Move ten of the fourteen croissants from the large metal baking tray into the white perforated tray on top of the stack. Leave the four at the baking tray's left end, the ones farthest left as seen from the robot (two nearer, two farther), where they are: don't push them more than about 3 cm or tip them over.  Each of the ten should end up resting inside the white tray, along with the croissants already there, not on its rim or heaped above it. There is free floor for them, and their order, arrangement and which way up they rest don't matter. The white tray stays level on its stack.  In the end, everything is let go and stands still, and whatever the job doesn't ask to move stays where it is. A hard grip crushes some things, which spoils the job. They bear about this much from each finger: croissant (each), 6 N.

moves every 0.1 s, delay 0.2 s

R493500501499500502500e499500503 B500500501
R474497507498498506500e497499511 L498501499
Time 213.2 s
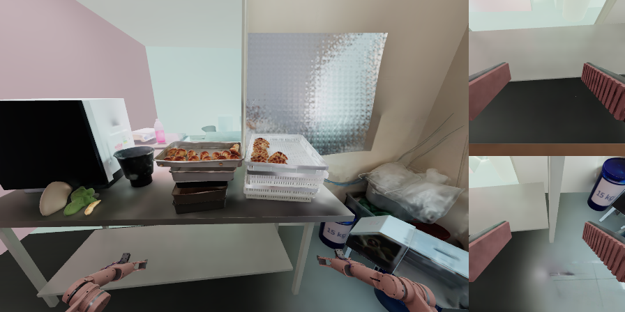C521 R609684385498567574600503500081e613630258 L382687385497568573600502503081e380629258 E500521

R448495511496496512500e494498522 L499501499
R425491512493494516500e491496531
R407485508490491518500e487493539
R396477501488489519500e485489544
R391469491485487518500e484484549
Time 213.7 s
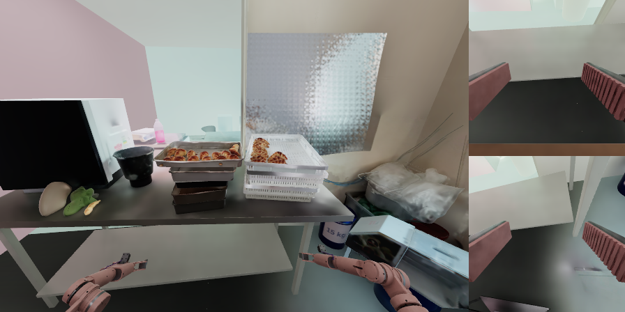C521 R581683388478572566597525506081e609629269 L382687385497568573600501503081e380629258 E500521

R394461479483485515500e482479552
R405457468482484510500e481473551
R422456459482484505500e481468550
R442457454482484499500e482464546
R463460453484486494500e483461543
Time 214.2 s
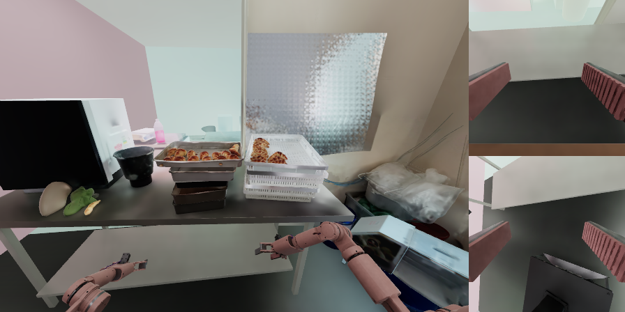C521 R525666374443577527582555515081e600618294 L382687385497568573600502503081e380629258 E500521

R481464457486489491500e486461536
R496470464489491488500e487461531
R505474472492493487500e488464525
R510478480494495488500e490469519
R510483488496498491500e494477513
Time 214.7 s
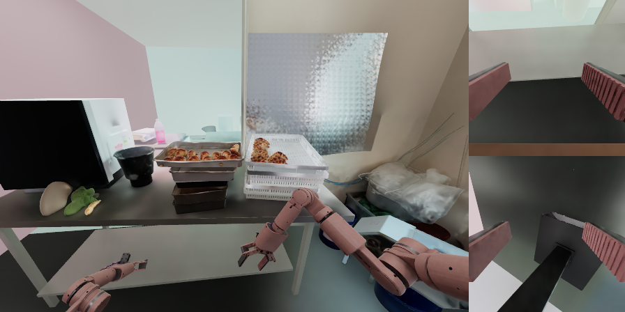C521 R510648348453588489586548518081e592599314 L382687385497568573600502503081e380629258 E500521

R507489496499499495500e497486507
R503496501e500495503
R501499503
R501499504
R501499504
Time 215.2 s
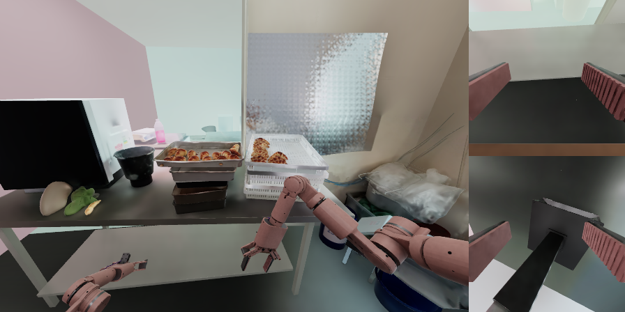C521 R513643342464591482590539519081e589590319 L382687385497568573600502503081e380629258 E500521

R501499503
R501499502
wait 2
R500498501e499498501
R502493503501500498500e498492504
R504485505502500496500e497483508
R506476508503500495500e496475511
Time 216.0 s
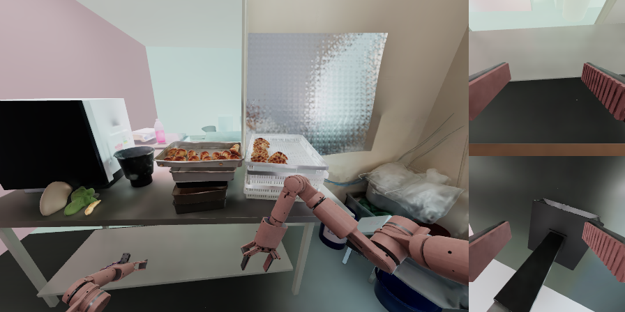C521 R513642342464592482590539519081e589589320 L382687385497568573600502503081e380629258 E500521

R508469511504500493500e494468512
R511463513505501491500e493460512
R514456515507503490500e494454511
R518449516508504490500e495449509
R521443516509505489500e495444506
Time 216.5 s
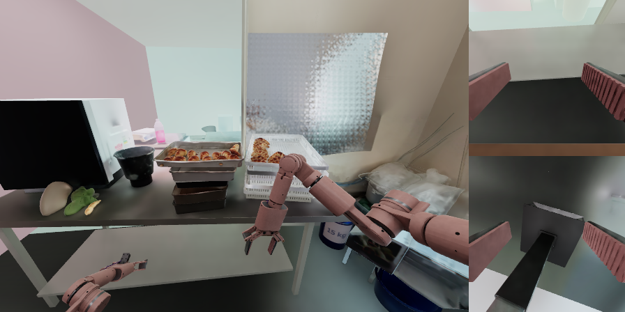C521 R518626348477597489595525520081e586572325 L382687385497568573600502503081e380629258 E500521

R524437515510508488500e495439501
R527432513511510489500e497437496
R529427510512511490500e499437490
R531424506513513491500e500437484
R532423500513515492500e502439479
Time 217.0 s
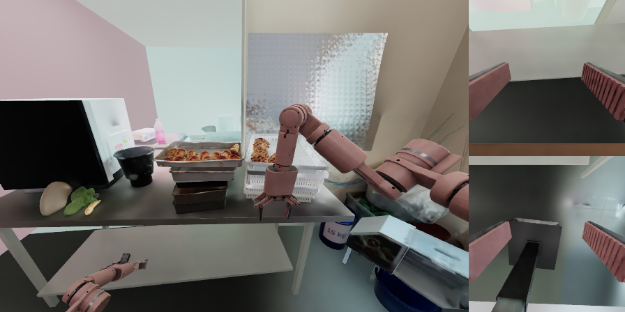C521 R532593355499600508600500507081e584541326 L382687385497568573600502503081e380629258 E500521

R533424494513516493500e503442474
R533425489514517495500e506446470
R532430484513516498500e508452468
R529435480512515499500e508457467
R527443477511515500500e507463467
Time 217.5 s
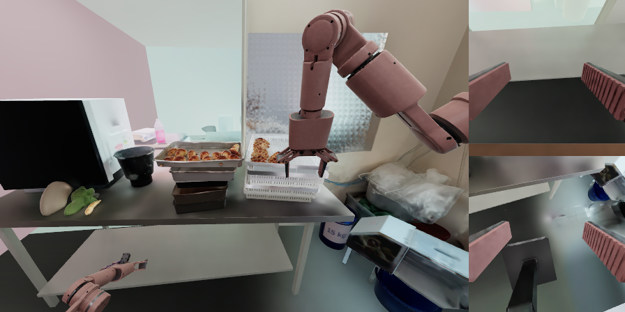C521 R550553352518594529596489475081e585510313 L382687385497568573600502503081e380629258 E500521

R524451476510513501500e508470469
R521459478508511502500e507476472
R517468481507509502500e506482477
R512478485505507502500e505487483
R506488492503504501500e502493490
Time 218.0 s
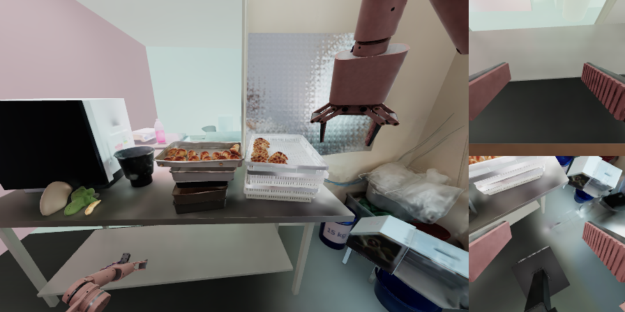C521 R564526340526588540587496451081e589493297 L382687385497568573600502503081e380629258 E500521

R502495497e500497496
hold
hold
hold
hold
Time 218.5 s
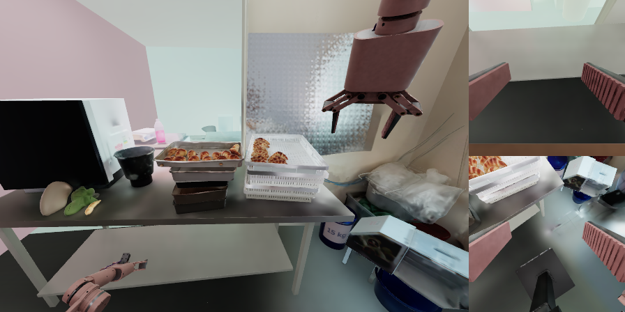C521 R566521337527587542584500446081e590490294 L382687385497568573600502503081e380629258 E500521

B505501506
B510501512
B515502516
B518503519
B519504520
B519504520
B519504521
B519504521
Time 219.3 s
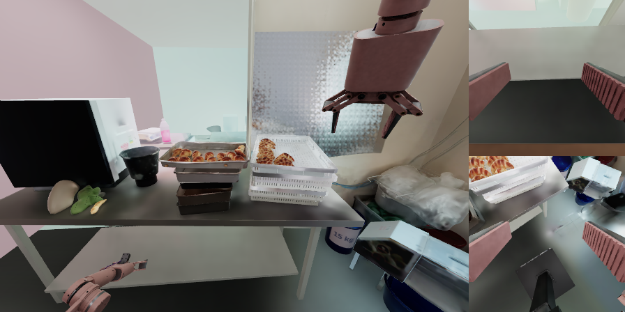C522 R567524338527587542585500447081e591493295 L382690383496568573600502504081e382632256 E500521

B519504521
B519504521
B519504520
B519504521
B519505520
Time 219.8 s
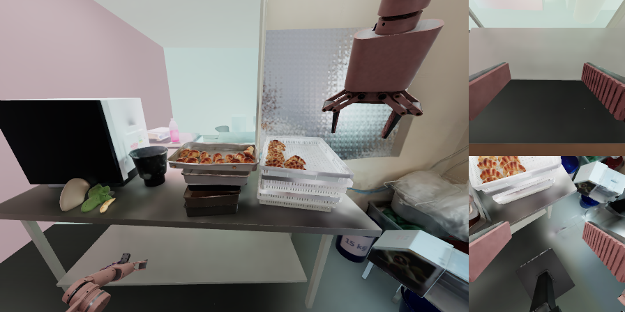C521 R564523338526587542585500448081e589492295 L379689382495568573600502505081e380631255 E500521

B519505521
B519504521
B519504521
B519504521
B519504520
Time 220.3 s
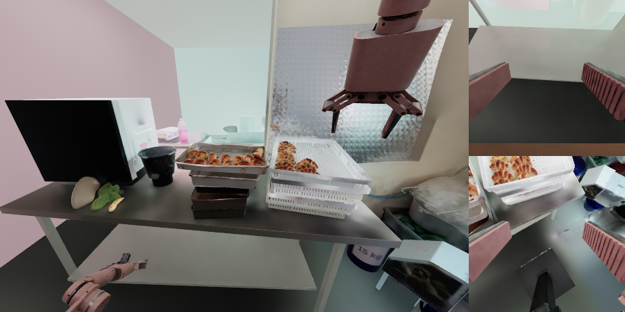C521 R566523339527587542585500447081e591492296 L382690384496568573600502504081e381631258 E500521

B519504520
B519504521
B519504521
B519504521
B519504521
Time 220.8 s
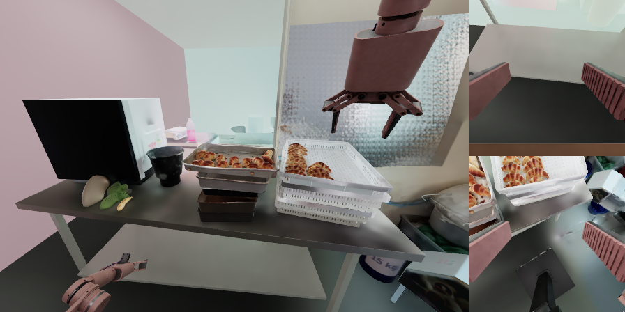C520 R568521340527587542584500446081e592490296 L384687386497568573600502503081e383629260 E500521

B519504521
B519504521
B519504521
B519504520
B519504520
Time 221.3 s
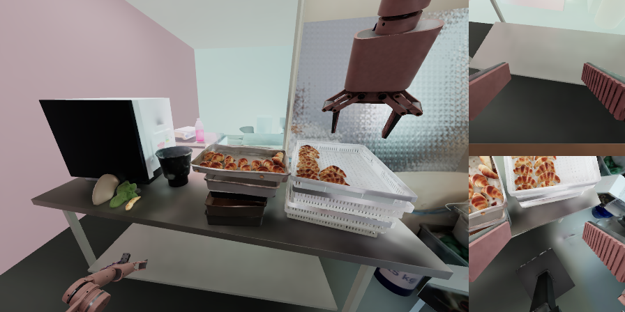C521 R568524337527587542585500447081e592493294 L383690384496568573600502504081e383632257 E500521

B519504520
B519504521
B519504521
B519504521
B519504521
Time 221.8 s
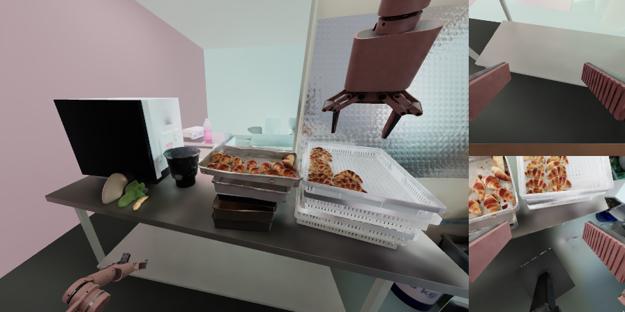C521 R568523339527587542585500447081e593492296 L383689383496568573600502504081e384631257 E500521

B519504521
B519504521
B519504521
B519504520
B519504520
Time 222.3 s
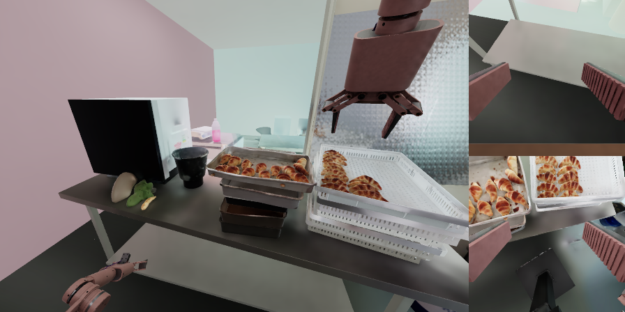C521 R569522338527587542585500447081e594491295 L384688382496568573600502504081e385630256 E500521

B519503520
B519503521
B519503521
B519504521
B519504521
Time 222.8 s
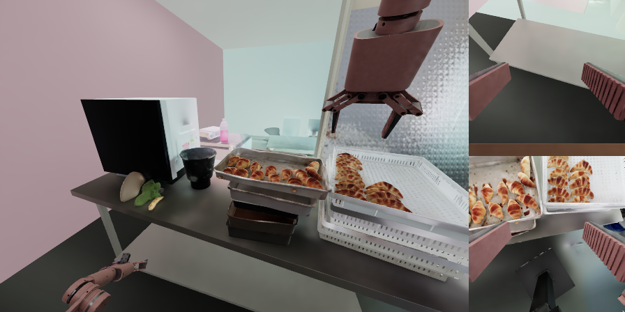C522 R569522338527587542585500447081e593491295 L384689383496568573600502504081e384630257 E500521

B519504521
B519504521
B519504521
B519504520
B519504520
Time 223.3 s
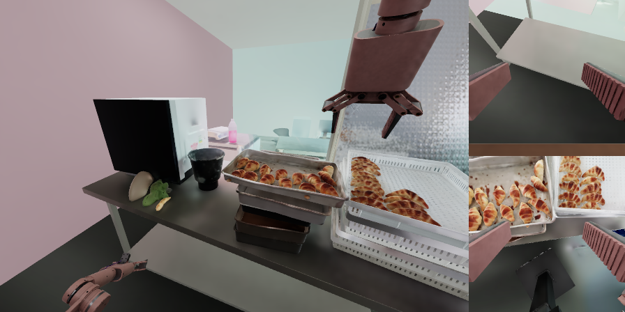C521 R564521336527587542585500447081e589490293 L380687382496568573600502504081e380629255 E500521

B519503520
B519503521
B519503521
B519504521
B519504521
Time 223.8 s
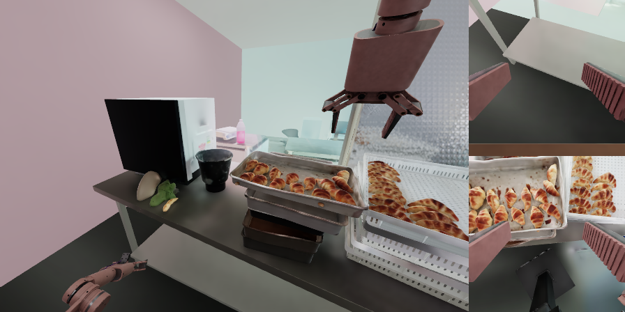C521 R566518341527587542585500447081e590487298 L382684388496568573600502503081e381626261 E500521

B519504521
B519504521
B519503520
B519503520
B519503520
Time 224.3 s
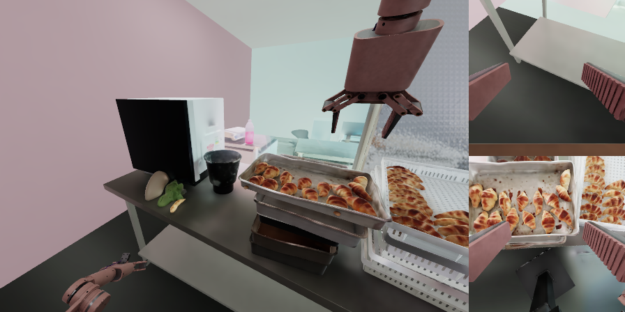C521 R562522340527587542585500447081e587491297 L378688385496568573600502504081e378630259 E500521

B514503515
B509502509
B505501505
hold
hold
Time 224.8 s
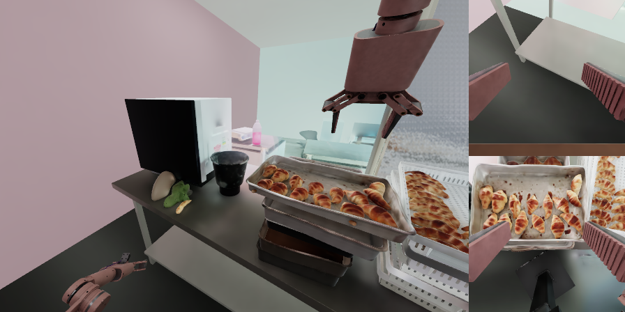C522 R569522339526587542585500448081e594491296 L384688384496568573600502505081e385630257 E499521

hold
E279539
E279539
E327513
E397501
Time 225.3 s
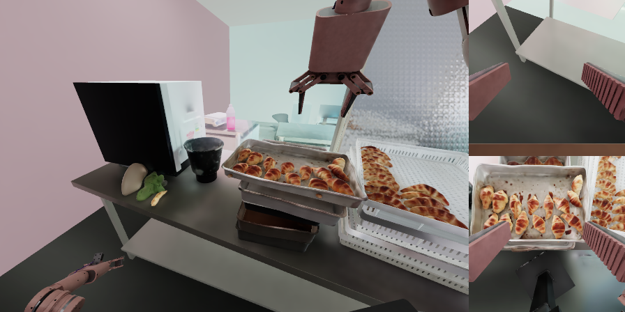C526 R549525349520587546592500462081e581494311 L360691364484568572598502520081e380633239 E487526

E468501
hold
hold
hold
R499500504500498500500e502500504
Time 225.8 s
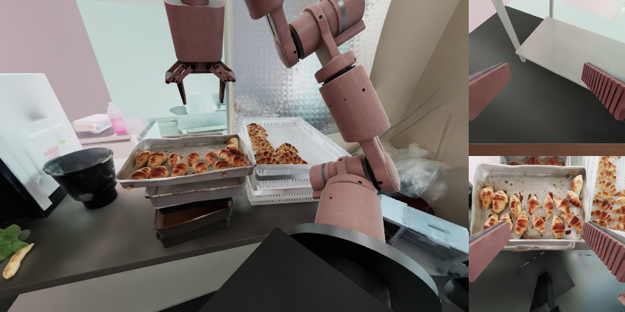C529 R480523353490587549598500521081e529492340 L317689256446568550569502573081e405631165 E456529

R498499515501493500500e509500515
R499500528502488500500e518501528
R501505537502483499500e528503540
R506513542502479498500e537508547
R513525541500478496500e544513550
R520538534498477493500e549519547
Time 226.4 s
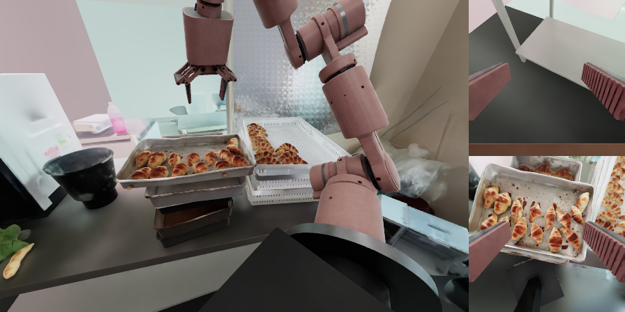C529 R480525365480586548590497544081e538494352 L317689256446568550569502573081e405631165 E456529

R527549524496477492500e551524543
R532556511492478492500e552528537
R533557498490480493500e549529529
R532551491490483494500e542527521
R525539488491487496500e531521513
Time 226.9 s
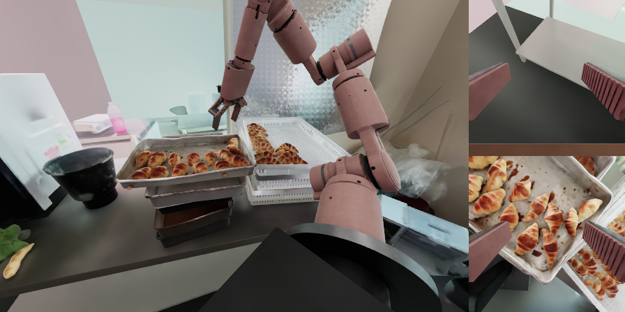C529 R492549377473592529561493579081e563504375 L317689256446568550569502573081e405631165 E456529

R515523491494493498500e519513507
R506508497498498499500e507505502
hold
hold
hold
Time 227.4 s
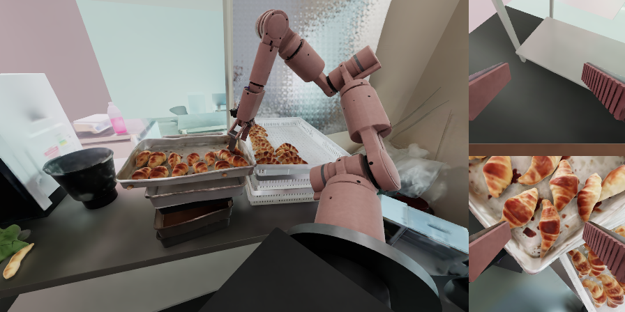C529 R501563373475596514547499588081e575512381 L317689256446568550569502573081e405631165 E456529

hold
R500502500500500500495
R500504500500501500495
R500505501500501500495
R500505501500500500495
R501505501500501500495
R501505501500501500495
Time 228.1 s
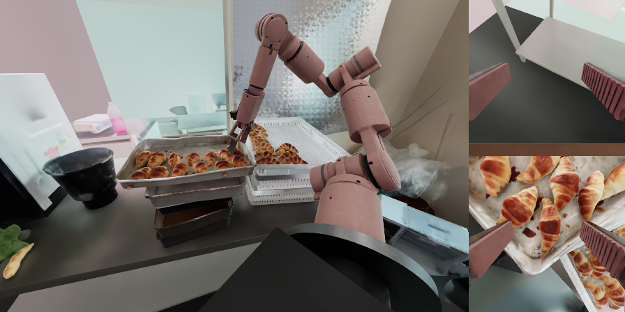C529 R501565373475596514547499588076e575513381 L317689256446568550569502573081e405631165 E456529

R500505501500500500495
R500505501500501500495
R500505501499501500495
R500505501500500500495
R500505501500501500495
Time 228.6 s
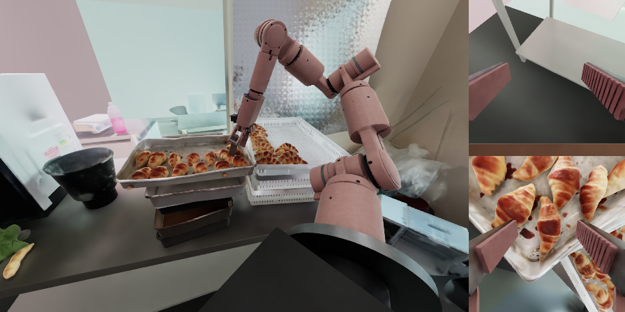C529 R501568373475596514548499588069e576514382 L317689256446568550569502573081e405631165 E456529

R500504500500501500495
R501505500500500500495
R500505501500500500495
R500505501500501500495
R500505501500501500495
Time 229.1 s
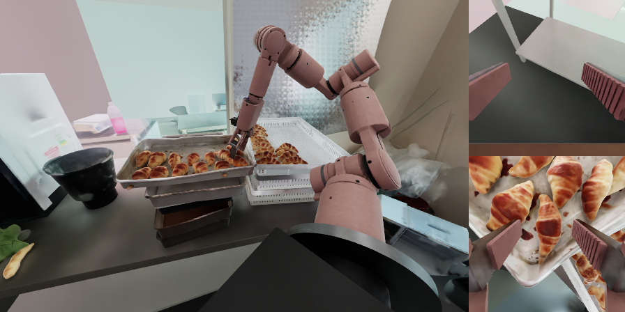C529 R501571374475596514549499587061e577515382 L317689256446568550569502573081e405631165 E456529

R500508501500501500495
R501512500500500500495
R501514500500500500495
R500508500500500500495
R500508500500500500495
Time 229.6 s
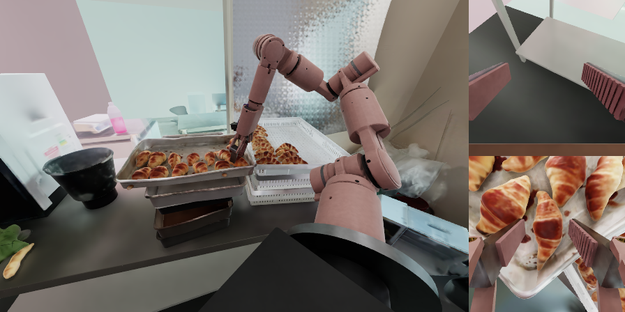C529 R502575374475596515550499587053e578517383 L317689256446568550569502573081e405631165 E456529

R500512500500500500495
R501508500500500500495
R500501500500500500495
R500499500500500500495
R500500500500500500495
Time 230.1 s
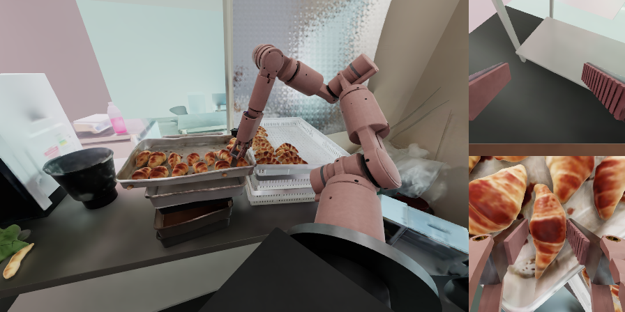C529 R502580374475596515550499587045e579518384 L317689256446568550569502573081e405631165 E456529

R500500500500500500495
R500500500500500500495
R500500500500500500495
R500500500500500500495
R500500500500500500495
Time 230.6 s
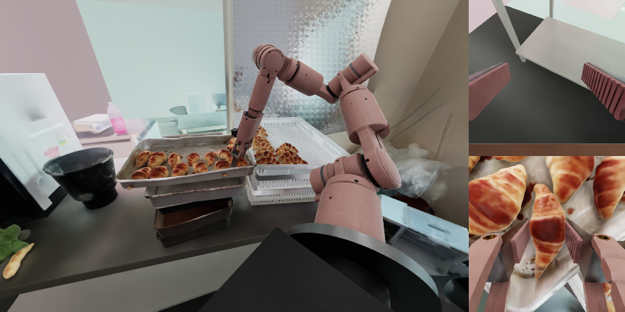C529 R502580374475596515550499587038e579518384 L317689256446568550569502573081e405631165 E456529

R500499500500500500495
R500500500500500500495
R500500500500500500495
R500500500500500500495
R500500500500500500495
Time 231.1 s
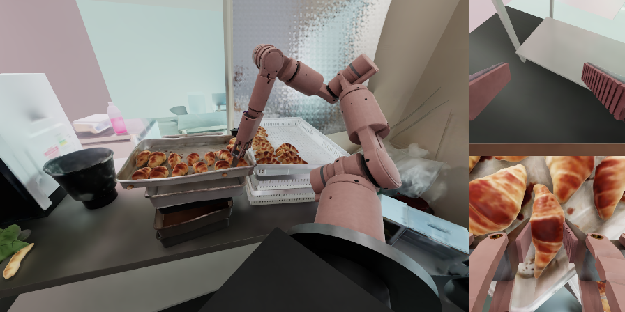C529 R502580374475596515550499587033e579518384 L317689256446568550569502573081e405631165 E456529

R500493500500500500509
R500488500
R499486500
R499486500
R500490500
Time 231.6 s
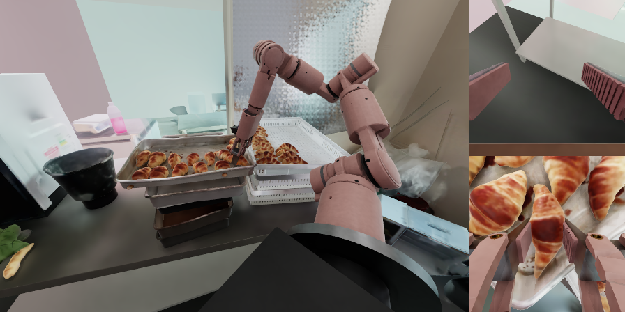C529 R502577374475596515550500586033e579517384 L317689256446568550569502573081e405631165 E456529

R500490500
R500487500
R499486500
R499486500
R500491500
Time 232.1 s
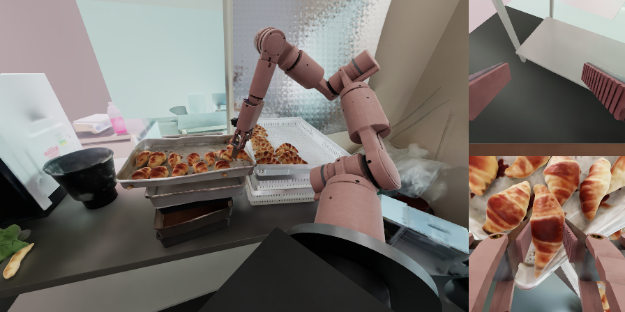C529 R502570374475596515550500586033e577515382 L317689256446568550569502573081e405631165 E456529

R500491500
R500487500
R499486499
R499486499
R500490500
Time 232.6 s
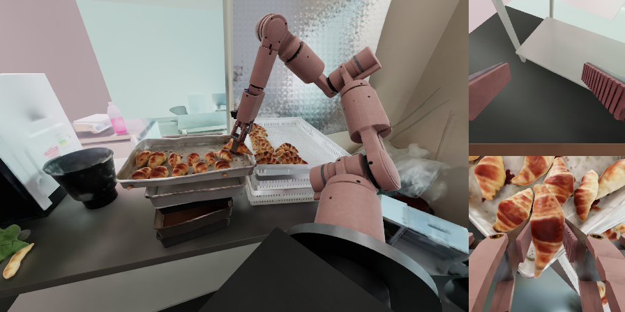C529 R502564374475596515550500586033e576513381 L317689256446568550569502573081e405631165 E456529

R500496500
hold
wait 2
R502500503e502502501
R508501510499501501500e508508505
R517502520499503502500e516517508
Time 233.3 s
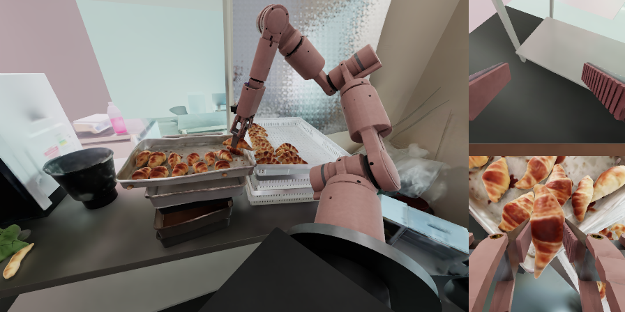C529 R502561374475596515550499587033e575513381 L317689256446568550569502573081e405631165 E456529

R526503530499506503500e524524510
R536505537499508504500e531530509
R547509541499511503500e537535506
R558512542499514503500e541537500
R568515540500517502500e545538494
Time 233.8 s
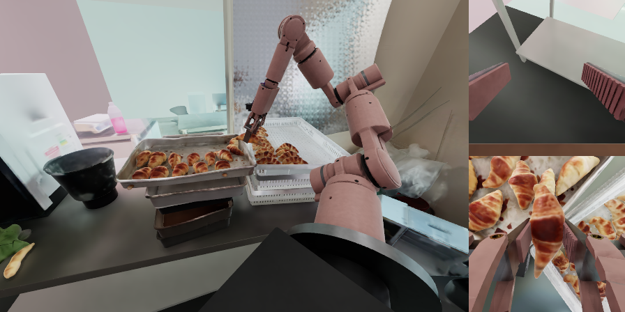C529 R516562389472595517558503581033e587524384 L317689256446568550569502573081e405631165 E456529

R577517535500520501500e546537487
R583517526500520500500e544534481
R585517516499521499500e542529475
R585518507498522497500e540523471
R576515497499520497500e533519471
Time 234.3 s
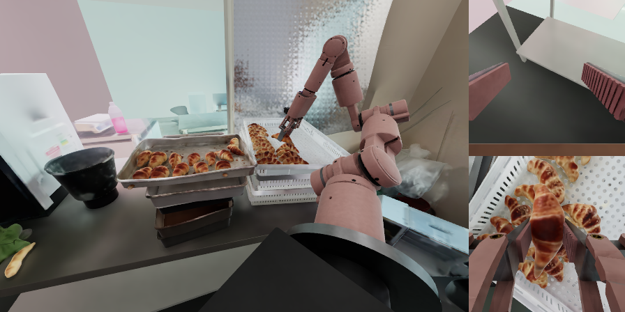C529 R556570408478594525582504557033e610542379 L317689256446568550569502573081e405631165 E456529

R563511492499517498500e526515474
R547508491499513498500e518509479
R527504493499508499500e510504488
R510501497e503501496
hold
